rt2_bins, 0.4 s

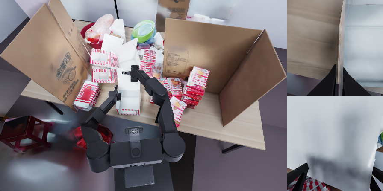R 724 -30 288, 61 0 -79, 78 -16 60, 99. L 572 158 130, 29 -3 -96, -13 -99 0, 6. Camera -158 -43 1390, 50 -3 -86, -11 -99 -2

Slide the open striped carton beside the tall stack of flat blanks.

0 122 130 124 128 128 128 3 129 128 128 128 129 129 255
